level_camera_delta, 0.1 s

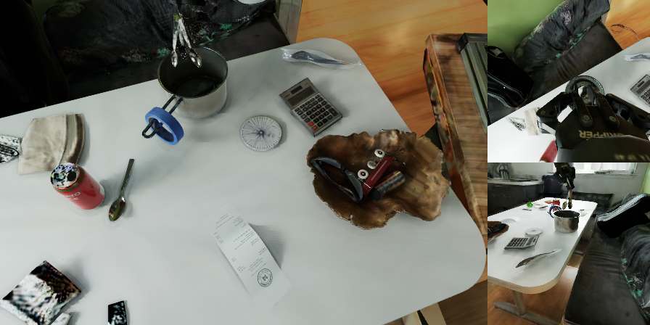R -121 424 575, -12 88 45, 95 23 -20, 28. Camera 680, -1 89 46, 100 1 0

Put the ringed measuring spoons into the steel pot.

R500490500499498498472
